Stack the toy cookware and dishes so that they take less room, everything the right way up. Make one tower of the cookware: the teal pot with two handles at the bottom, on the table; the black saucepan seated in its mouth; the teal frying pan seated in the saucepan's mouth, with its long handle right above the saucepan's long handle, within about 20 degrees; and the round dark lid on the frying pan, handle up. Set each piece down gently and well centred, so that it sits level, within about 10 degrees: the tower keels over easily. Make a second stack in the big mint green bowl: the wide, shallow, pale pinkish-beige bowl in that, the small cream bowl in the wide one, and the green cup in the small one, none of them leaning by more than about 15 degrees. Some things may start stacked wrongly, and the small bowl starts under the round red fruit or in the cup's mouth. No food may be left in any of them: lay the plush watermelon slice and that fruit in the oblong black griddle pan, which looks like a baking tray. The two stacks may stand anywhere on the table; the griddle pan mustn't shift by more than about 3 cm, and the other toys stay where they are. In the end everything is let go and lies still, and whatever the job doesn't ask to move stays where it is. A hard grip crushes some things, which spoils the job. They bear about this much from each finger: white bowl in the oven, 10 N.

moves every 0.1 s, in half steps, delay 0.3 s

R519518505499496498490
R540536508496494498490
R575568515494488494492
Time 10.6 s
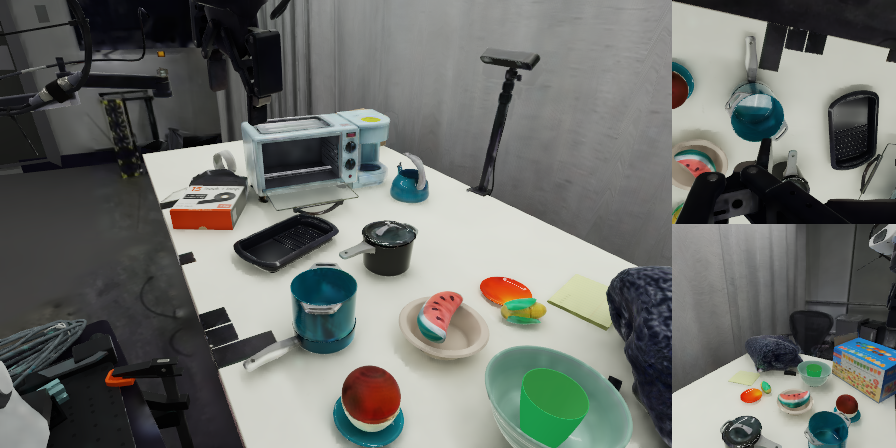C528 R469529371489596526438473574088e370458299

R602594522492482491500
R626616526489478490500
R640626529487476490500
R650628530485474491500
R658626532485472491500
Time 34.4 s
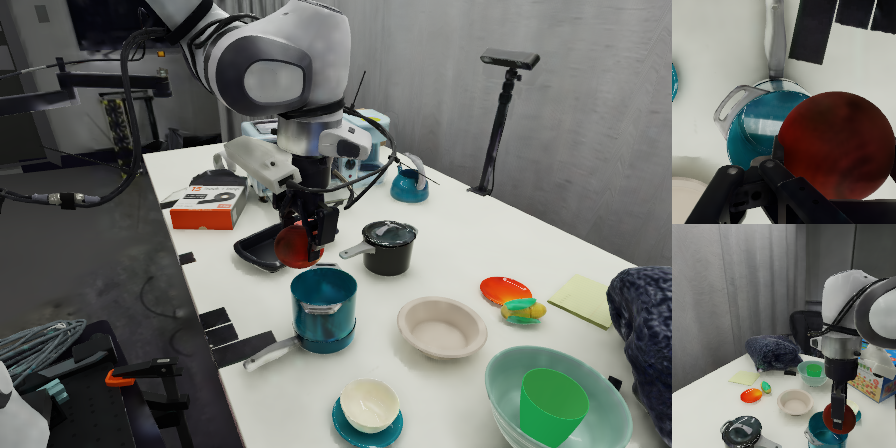C528 R482588391488599504439489578071e413453332

R437526689512482509490
R437530689512482509490
R442558681512484509490
R446582672511486507490
R469620629509492506490
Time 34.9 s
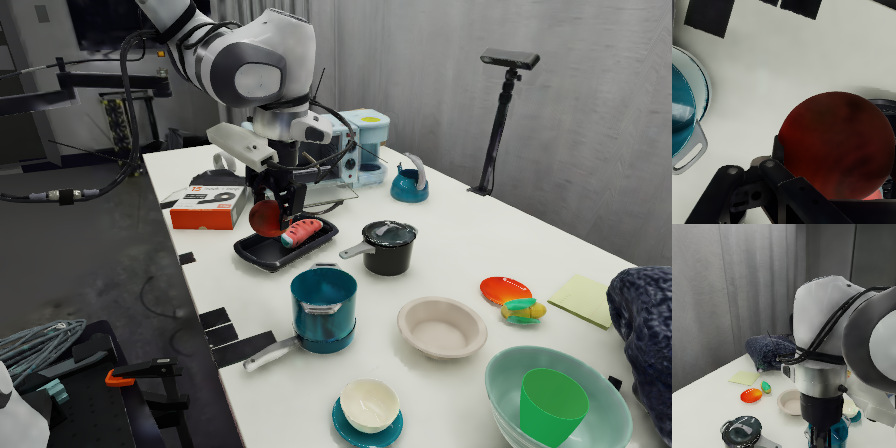C528 R467591421483598507429483568071e415457344

R488648592508498505490
R504642561507500503490
R513626544508500502490
R513588541510500501490
R512560539510500501490
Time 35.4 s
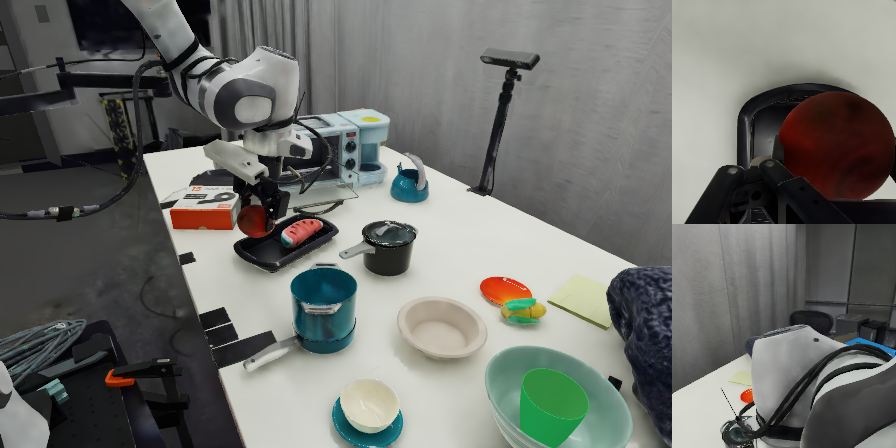C528 R456607441479597507425479562071e421466360

R510532539510500501490
R503524528508500502490
R501518525508500502490
R500516523508500502490
R503514524508500502517
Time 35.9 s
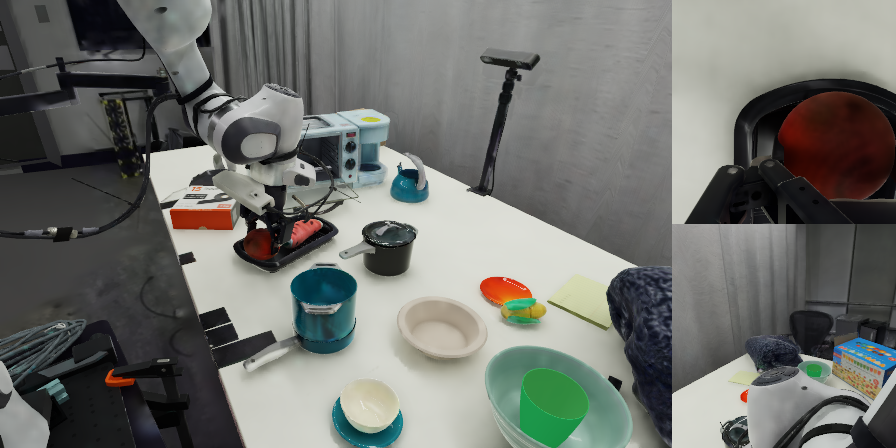C528 R458620443479598507424479562071e426474368

R503514524508500502517
R504512521508500502517
R505508516506500501510
R505502511
R504498507
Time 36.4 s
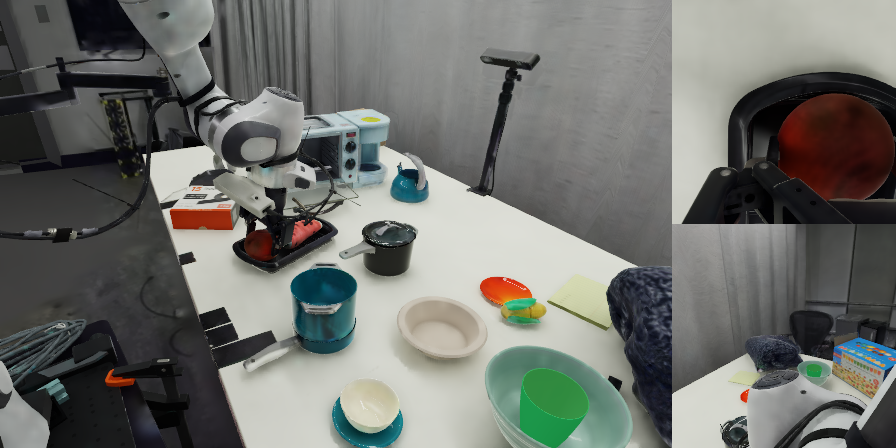C528 R457621445478597509425478562082e427475369

R500494504
R498496501
R498496497
R498498497
R498498497
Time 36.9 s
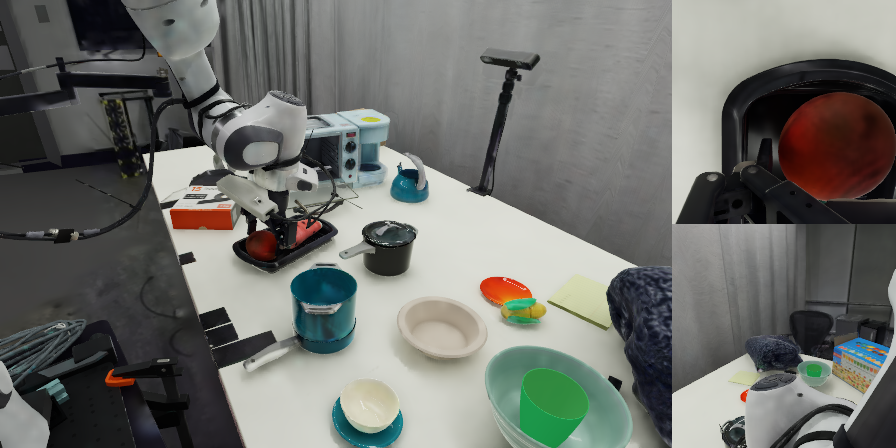C528 R458622447478597511425476561088e428476369

R498498497
R498498497
R498498497
R498498497
R498498497
R498498497
R498498497
R498498497
R498498497
R498498497
R498498497
R498498497
R498498497
R498496497
R499496498
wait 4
R507476496
